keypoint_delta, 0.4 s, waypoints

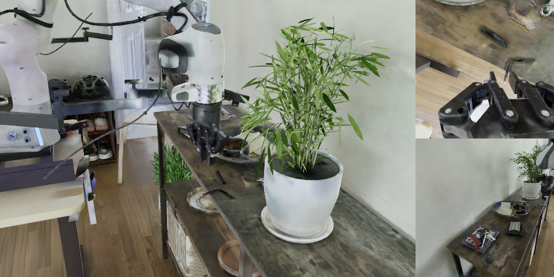R 4 464 946, 1 100 3, 71 1 -71, 28. Camera 553, 0 39 92, 100 -1 0

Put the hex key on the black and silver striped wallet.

R514527478504500493490499493
